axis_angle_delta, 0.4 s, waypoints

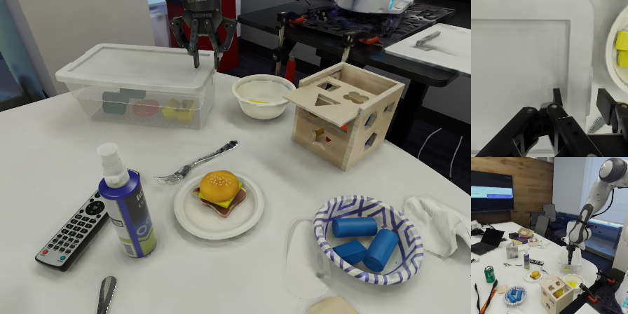R 460 -102 135, -2 0 -100, -61 79 1, 42. Camera 844 420 405, -51 -57 -65, -74 67 0

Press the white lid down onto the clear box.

position: 0.5 -0.7 2.7; rotation: -0.11 -0.65 0.75 0.1
